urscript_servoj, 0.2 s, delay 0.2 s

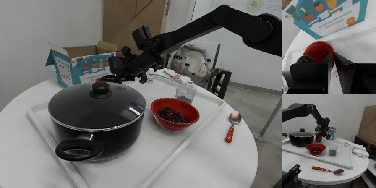R joints -4 162 132 -16 -20 15, 677 10 85, 68 29 -67, -2 -91 -42, 4. Camera 217 367 318, 60 -67 -45, -70 -70 11
servoj([-0.0724, 2.8250, 2.3034, -0.2742, -0.3454, 0.2640])
rq_move(243)

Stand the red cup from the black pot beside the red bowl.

servoj([-0.0619, 2.6777, 2.0766, -0.2382, -0.0373, 0.0414])
rq_move(255)
